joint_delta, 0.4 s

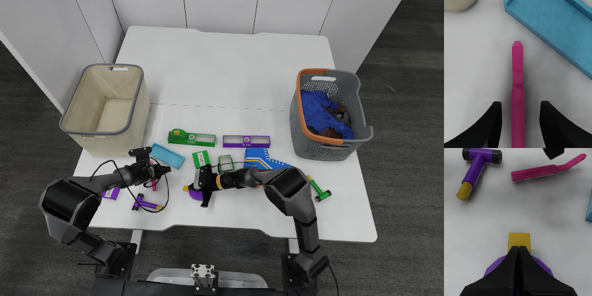R joints 40 124 -59 -74 -37 35, 262 84 42, 2 81 -59, 100 -2 1, 0. L joints -21 94 -36 42 22 -76, 307 247 60, 41 11 -91, 26 -97 0, 33. Camera -98 -29 973, 51 1 -86, 5 -100 2

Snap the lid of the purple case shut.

R500522509506527491500 L500500500500500500501
